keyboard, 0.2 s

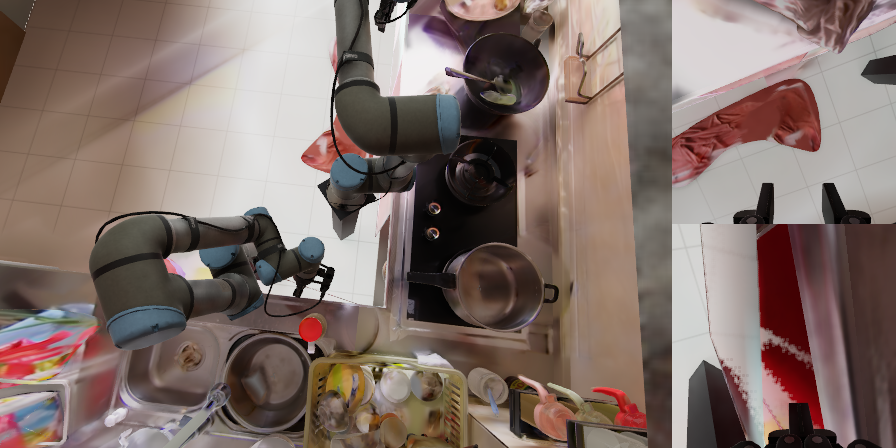R -127 1242 32, -18 92 -35, -28 -39 -88, 0. L 151 907 836, 0 100 0, -46 0 -89, 35. Camera 1849, 0 98 21, 100 0 0

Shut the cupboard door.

R> s2 x1
